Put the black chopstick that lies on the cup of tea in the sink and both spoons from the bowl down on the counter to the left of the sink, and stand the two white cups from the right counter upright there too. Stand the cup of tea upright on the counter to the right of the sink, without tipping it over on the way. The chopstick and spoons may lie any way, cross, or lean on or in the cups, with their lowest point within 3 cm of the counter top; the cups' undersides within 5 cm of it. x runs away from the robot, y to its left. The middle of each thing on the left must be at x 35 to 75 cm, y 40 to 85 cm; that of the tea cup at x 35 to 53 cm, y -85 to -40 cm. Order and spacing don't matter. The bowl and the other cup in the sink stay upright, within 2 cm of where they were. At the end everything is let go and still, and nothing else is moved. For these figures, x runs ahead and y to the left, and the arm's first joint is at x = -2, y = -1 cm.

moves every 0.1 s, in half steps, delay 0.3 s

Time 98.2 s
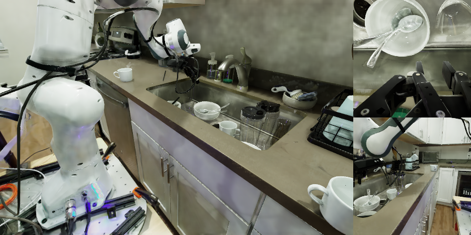C530 R529582498539591514447510584033e452479392

R586550490504542486500
R586550494503542485500
R589552497503542485500
R584556500503538485506
R577554503501534486506
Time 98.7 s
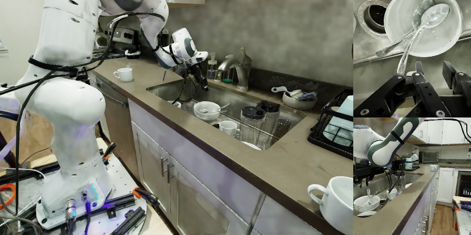C530 R542591489546589505474508596034e454483397

R568550508500528487500
R560542513498522488500
R547532515496516489500
R539528517495510491500
R530524518493506492500
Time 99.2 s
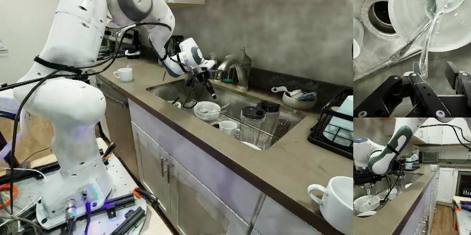C530 R555600484551586497498505600040e457491403

R526522518494504494500
R523520517494502494500
R522520515495502496500
R522522515495502496500
R523522517495502496500
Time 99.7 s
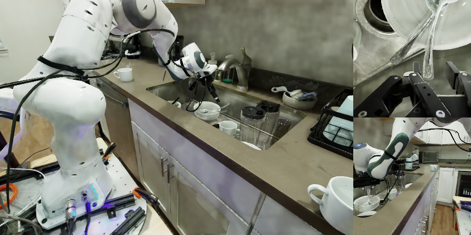C530 R560604484553585494505504600040e459495406

R519518519495500496500
R517514518
R515510519
R512508518
R512508518
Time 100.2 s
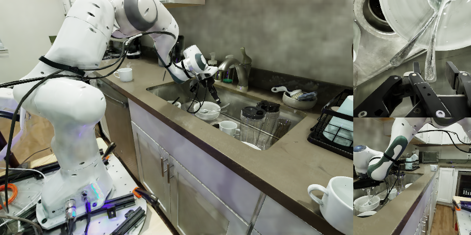C530 R562607483553584493507504600040e460498407

R510508518
R509508516
R507504512
R506500506
R501496502
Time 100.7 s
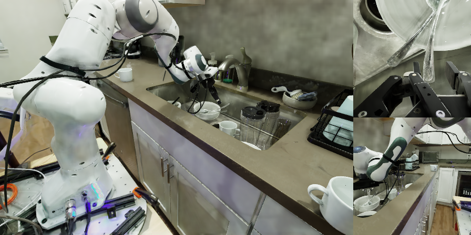C530 R563608484554584493506504600040e460499408

R499494498
R496496497
R496498497
R495498496
R495500496
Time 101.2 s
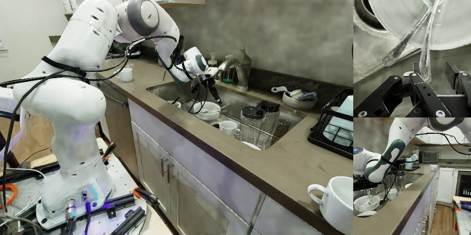C530 R564608486555583492506505600040e461501410

R496500497
R496500497
R496500497
R496498497
R505514493498502501500
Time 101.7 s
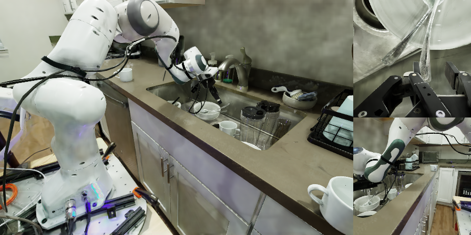C530 R564608486555583492506506600040e461501410

R514530488496504502500
R523544488
R532552492
R538550498
R539544504
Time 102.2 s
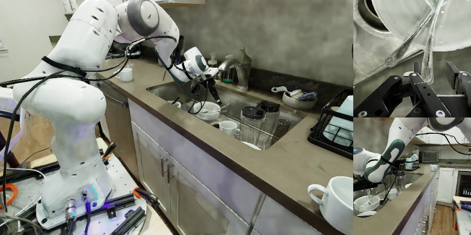C530 R564609484554584490507507599040e461502410

R532530512
R525520516
R517510518
R514510517
R513510516504498500460
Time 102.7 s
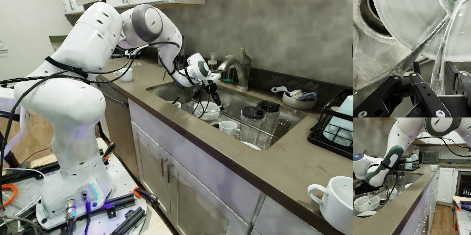C530 R567616481553584487509510599040e463506411

R513510516504498500460
R511508512504498500464
R508508511503498501474
R504506507503498501482
R501504506503498501483
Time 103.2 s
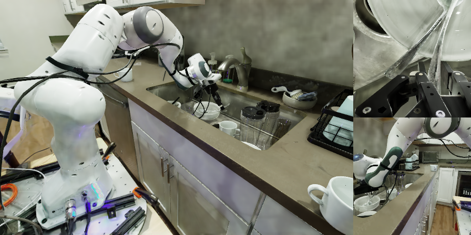C530 R568617482554584488509509599023e464508412

R499504503502500499483
R496504502
R496504500
R496504500
R496504500
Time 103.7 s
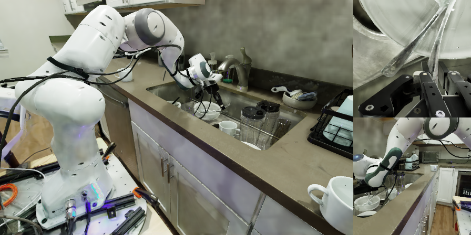C530 R570617483554584489508508599018e465509412

R496488500
R496472500
R497450499
R497430499
R497420495
R496414489
R485416485
R476422481493504504490
R472440479492504507490
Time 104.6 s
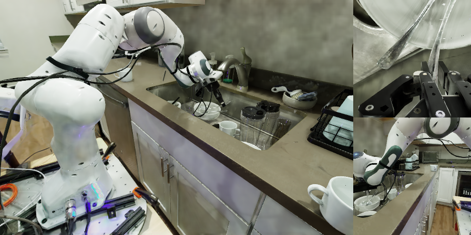C530 R571612486555583492507505600018e465507411

R473454476492504507490
R477468474492502507490
R483470473493502504490
R483470473493502504490
R483470473493502504490
